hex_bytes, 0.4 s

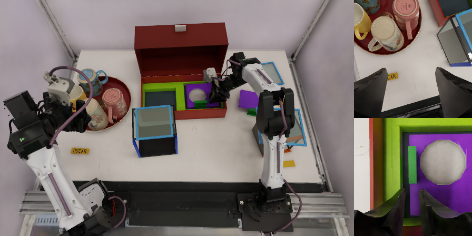R 136 900 600, -76 65 -4, -4 1 100, 23. L -325 674 392, 23 57 79, 96 -1 -27, 70. Camera 981, -1 87 49, 100 1 0

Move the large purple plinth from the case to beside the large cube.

80E82A9037D480B7DABBF800800800800800800325
